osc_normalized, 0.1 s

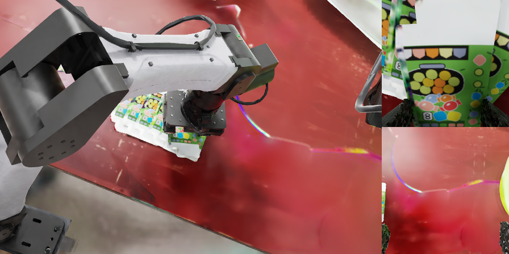R 274 -266 311, 47 0 -88, 2 -100 1, 94. L 259 -15 36, -8 9 -99, 31 -94 -11, 59. Camera -1 -2 705, 37 -3 -93, 30 -94 15

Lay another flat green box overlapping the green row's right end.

[0.000, 0.000, 0.000, 0.000, 0.000, 0.000, -1.00, -0.003, -0.050, -0.030, 0.000, 0.001, -0.095, -0.13]
